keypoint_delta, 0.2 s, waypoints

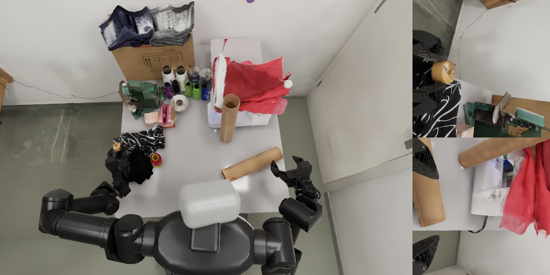R 357 1153 310, -16 58 80, 98 -1 20, 92. L -458 1254 389, -31 38 87, 94 1 33, 40. Camera 1337, 0 94 33, 100 0 0

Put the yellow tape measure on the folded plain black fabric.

L502525469495482499568482531
